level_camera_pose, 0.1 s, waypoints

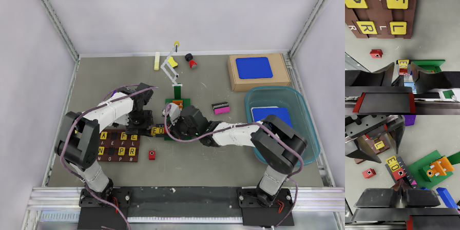R -36 896 434, -70 57 42, 51 -1 86, 0. L -129 895 438, 0 100 0, 1 0 100, 53. Camera 959, -3 87 49, 100 4 0
R491724359430557542551499586000 L468724359500600500501500600053

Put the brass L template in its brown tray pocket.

R491724359430558543552500585000 L469726360500600500501500600054
